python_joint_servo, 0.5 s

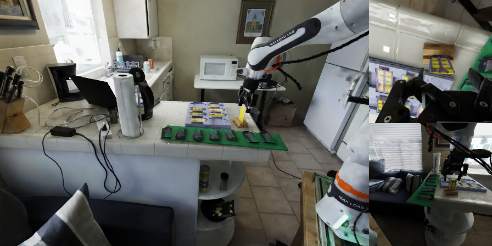R joints -25 -7 -2 -131 7 127 -74, 467 -209 96, 9 6 -99, -69 72 -2, 85. Camera 225 698 460, 50 -74 -45, -83 -56 1
arm.servo_j([-0.431, -0.120, -0.027, -2.291, 0.116, 2.224, -1.298])
arm.gripper.move(0.085)

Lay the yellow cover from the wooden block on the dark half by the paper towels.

arm.servo_j([-0.352, 0.088, 0.078, -2.035, -0.323, 1.915, -0.878])
